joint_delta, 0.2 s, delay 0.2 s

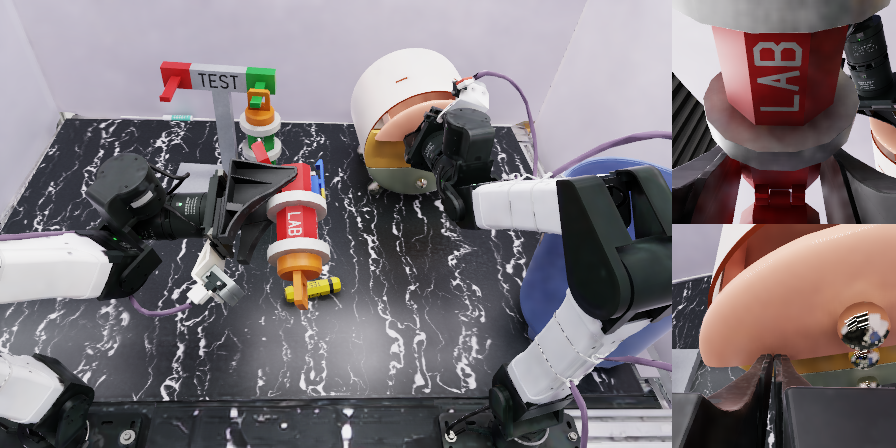R joints 15 87 44 36 6 21, 451 -192 196, 98 14 -12, 10 -94 -33, 0. L joints -35 69 27 56 59 97, 199 15 293, -8 -99 13, 33 -15 -93, 46. Camera -254 -10 708, 69 -6 -72, -2 -100 6

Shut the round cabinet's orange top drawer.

R492550554549507501500 L500500500500500500454
